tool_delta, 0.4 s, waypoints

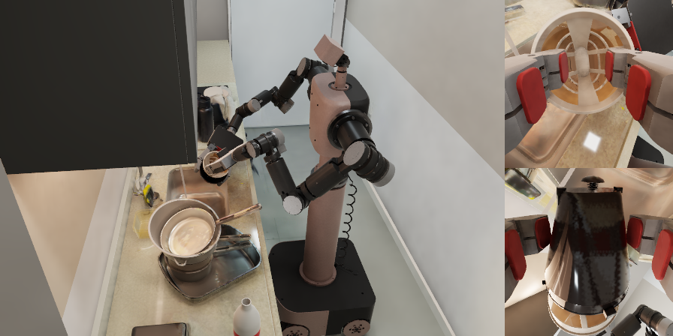R -191 1124 1576, -32 28 -91, 85 50 -14, 88. L -155 1040 1546, -38 62 69, 77 -20 61, 60. Camera 1190, 0 56 83, 100 0 0

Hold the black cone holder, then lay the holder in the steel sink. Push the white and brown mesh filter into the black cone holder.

R499500500500500500450 L496499518500500500524
